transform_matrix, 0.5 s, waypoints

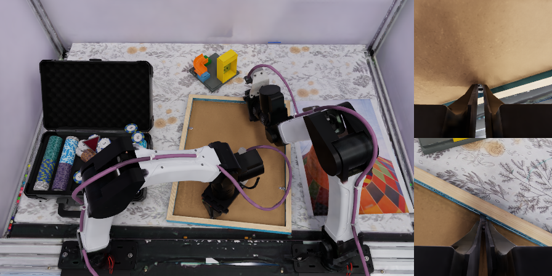R 476 -115 36, 85 31 -43, 37 -93 6, 7. L 113 -3 32, -1 -2 -100, -61 -80 2, 7. Camera -186 -5 929, 51 3 -86, 2 -100 -2
right matrix: 0.380 0.368 0.849 0.476 0.208 -0.928 0.309 -0.115 0.901 0.059 -0.429 0.036; gripper: 0.007
left matrix: 0.796 -0.605 -0.005 0.113 -0.605 -0.796 -0.019 -0.003 0.007 0.018 -1.000 0.032; gripper: 0.007

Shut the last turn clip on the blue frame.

right matrix: 0.385 0.062 0.921 0.480 0.063 -0.997 0.040 -0.115 0.921 0.043 -0.388 0.036; gripper: 0.000
left matrix: 0.921 -0.388 -0.012 0.111 -0.388 -0.921 -0.016 0.001 -0.005 0.019 -1.000 0.028; gripper: 0.000
